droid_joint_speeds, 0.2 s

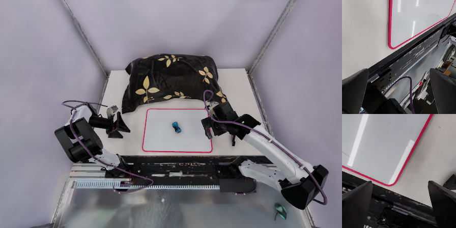R joints 34 59 52 -53 4 8, 188 -183 142, 44 22 -87, 44 -90 -1, 81. L joints 31 92 59 -79 43 32, 187 301 111, 11 -73 -67, 9 -67 74, 84. Camera -111 13 855, 49 3 -87, 1 -100 -3

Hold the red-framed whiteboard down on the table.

done
